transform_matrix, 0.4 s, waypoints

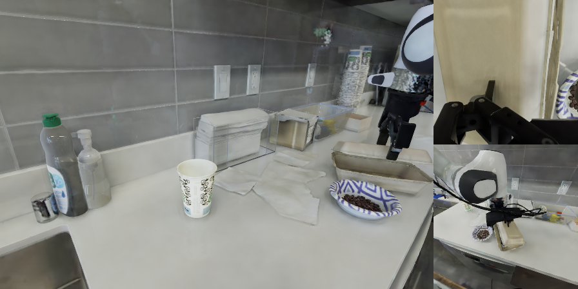R 382 -235 110, 5 -5 -100, -52 85 -7, 89. Camera 230 488 345, 72 -59 -36, -63 -78 2
matrix: -0.850 -0.524 0.053 0.382 -0.526 0.849 -0.052 -0.235 -0.018 -0.072 -0.997 0.110; gripper: 0.089

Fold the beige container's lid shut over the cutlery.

matrix: -0.858 -0.512 0.039 0.371 -0.513 0.856 -0.066 -0.222 0.001 -0.077 -0.997 0.095
